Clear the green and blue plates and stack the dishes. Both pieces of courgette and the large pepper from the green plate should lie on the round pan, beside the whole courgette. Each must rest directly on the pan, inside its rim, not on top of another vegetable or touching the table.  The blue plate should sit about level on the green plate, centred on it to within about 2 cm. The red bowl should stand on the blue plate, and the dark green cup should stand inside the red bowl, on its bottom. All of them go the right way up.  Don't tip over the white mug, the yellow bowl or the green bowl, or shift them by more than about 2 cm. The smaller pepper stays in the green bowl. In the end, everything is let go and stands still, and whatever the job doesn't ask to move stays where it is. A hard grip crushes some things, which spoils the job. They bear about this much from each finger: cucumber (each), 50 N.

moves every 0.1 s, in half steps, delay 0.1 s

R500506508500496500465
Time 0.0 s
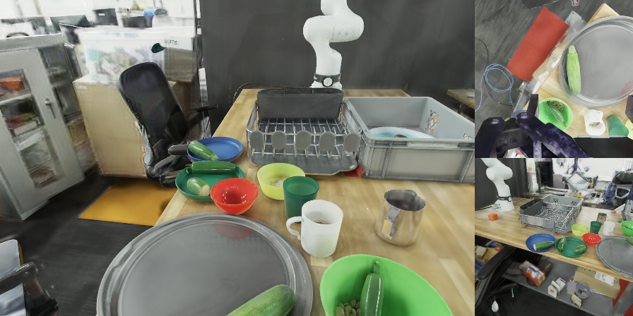C528 R467499289509600499460505591088e345431253

R501512516500492500465
R501532543500478502468
R504548568500466502479
R507574604499452504489
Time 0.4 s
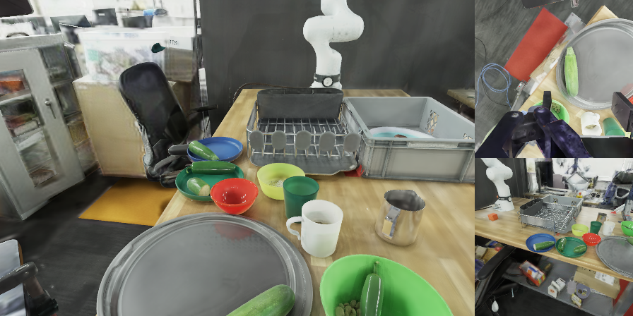C528 R466501292508600499455505589060e347430253

R508594628501440504500
R509608643501432506500
R509614649498428508500
R511614652498428508500
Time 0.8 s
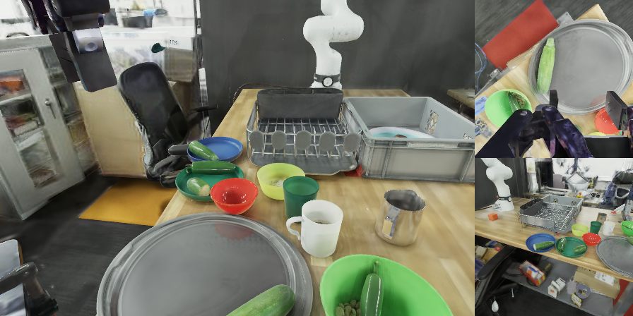C528 R466514310506600500431504572053e358425253

R513614652498426508500
R515614650498426508500
R519612651498426508500
R523610654498428510500
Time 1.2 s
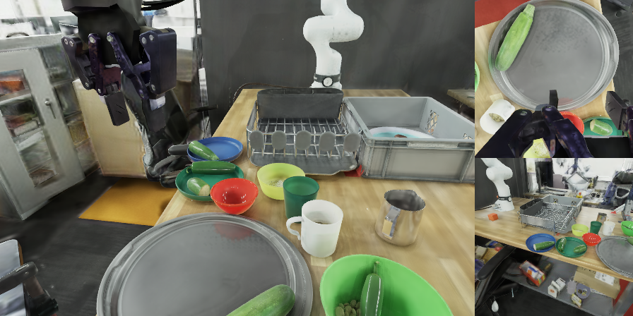C528 R465532332502600501409502541054e376419263

R527612655498428510500
R530614656498426508500
R532616658498426508500
R532618660499426506500
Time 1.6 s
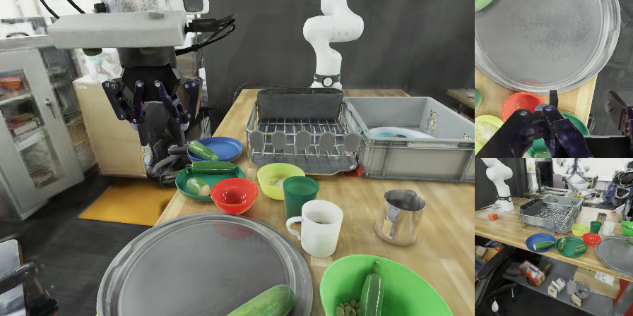C528 R465548354497600500400497504054e393419283

R529618663499426506500
R528614659499430506500
R527610655499432506500
R526596636501442504500
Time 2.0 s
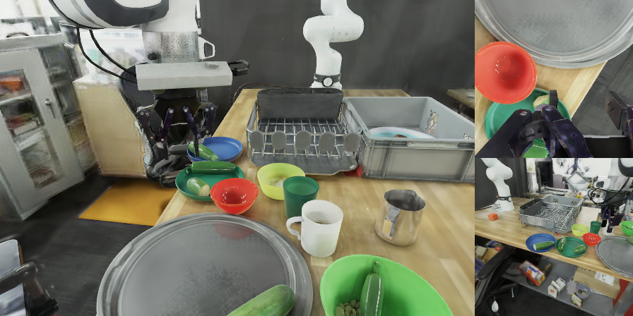C528 R466564375494600496406494467054e406427306

R523584621501448504500
R521562596501462504500
R520546578501472504500
R517526555502484502500
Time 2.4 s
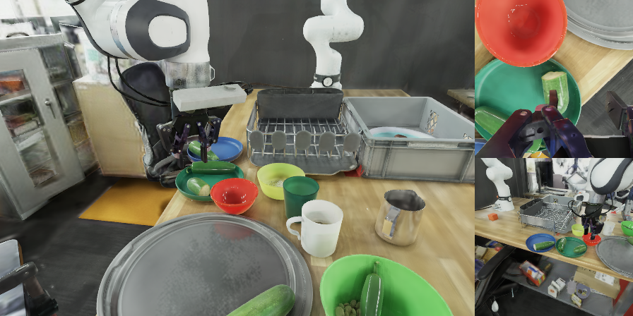C528 R467577391494600494417492445054e413437321

R513514535502490502500
R510502522
R507496514
R504492509
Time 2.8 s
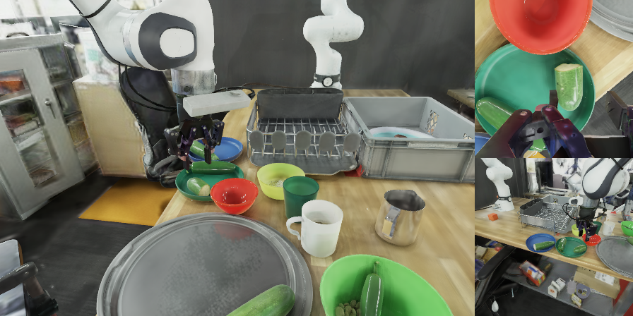C528 R469581396494600495419492442054e416442325

R503492507
R503494505
R501494504
R502498502
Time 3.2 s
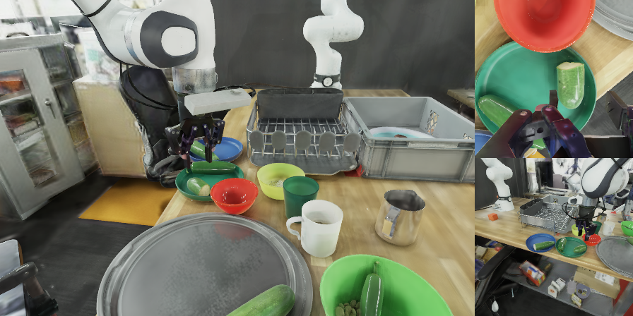C528 R469580396494600495420492441054e416442325

hold
hold
hold
hold
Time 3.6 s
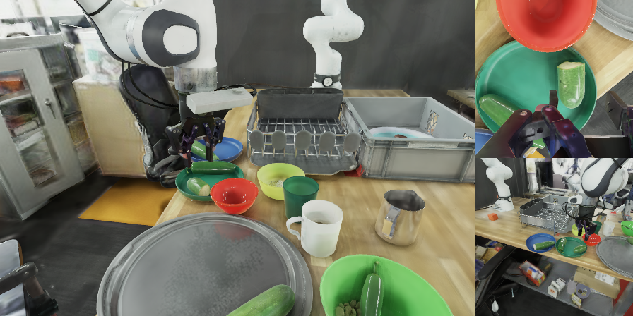C528 R469580396493600495420491440054e416442325

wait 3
R499500506
R498504512500498500500
R494510519500494500500
R491518525500492500500
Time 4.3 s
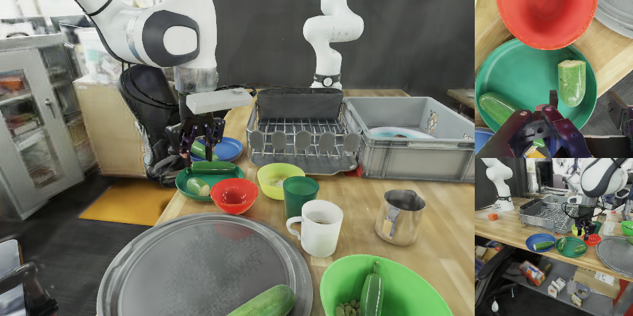C528 R469580397493600495420491440054e416443325

R491528525498492500500
R493536521498492500500
R499552514498494498500
R504562511
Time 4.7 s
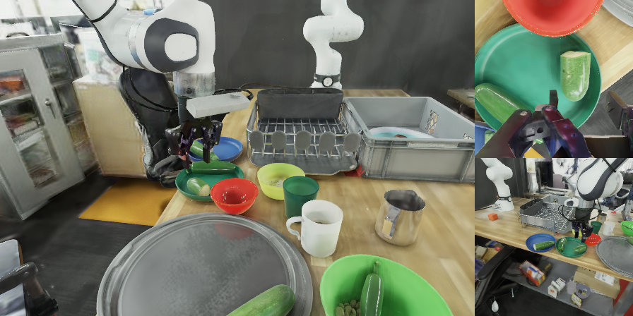C528 R467584400492600495423490437054e417445327

R507574508
R511580508
R512572511
R514560511503498495500
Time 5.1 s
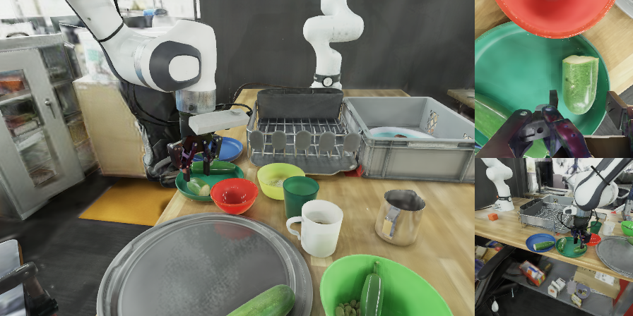C528 R466594400491599493423489437054e420451331

R514542511503498495500
R511526508503498495500
R511514506503500495500
R509506506503500495500
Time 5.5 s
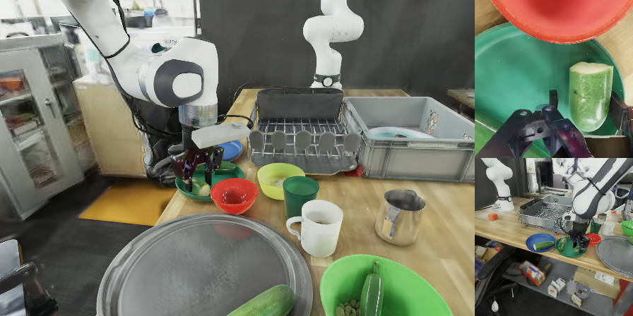C528 R467600400491599493423488437054e421455334

R509502506503500495500
R509502506503500495500
R507502506503500495500
R505502503
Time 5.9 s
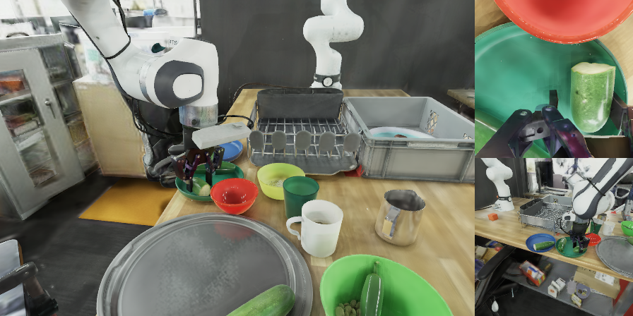C528 R467600401492599493423489437054e421455334

R504504501
R501502496
R499502496
R499500496
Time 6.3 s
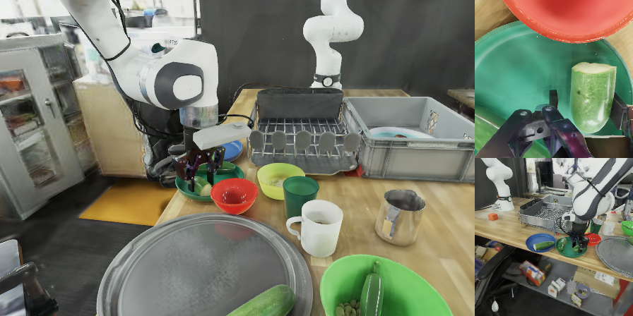C528 R468601402493600495423491436054e422456334

R499498496
R499498496
R498498498
R498496498
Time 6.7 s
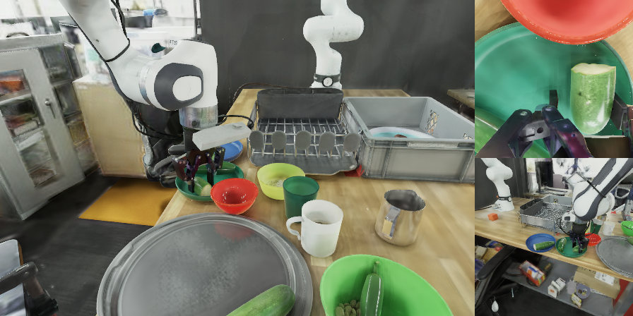C528 R468601401493600494423491436054e422456334

R498496498
R498496498
R498496500
R498496500
R498496500
R498496500
R498496500
R500496500
R500496498
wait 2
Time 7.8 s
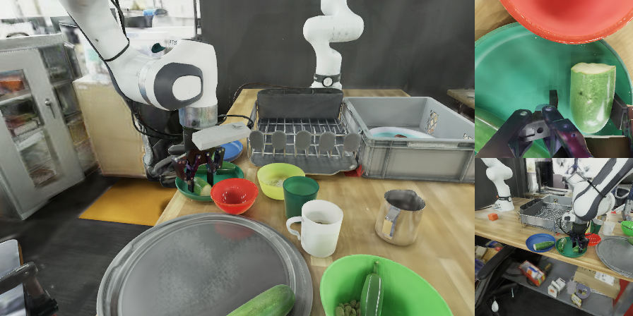C528 R468601401494600494423491437054e421456334

hold
hold
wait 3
R500500500500500500489
R500500500500500500489
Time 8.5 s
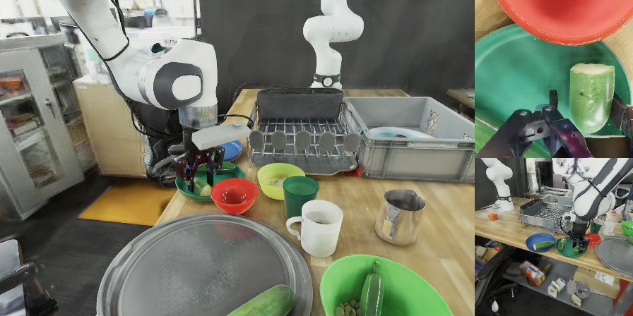C528 R468601401493600494423491437053e421455334

R500500500500500500485
R500498502500500500494
R500498502500500500485
R500498502500500500489
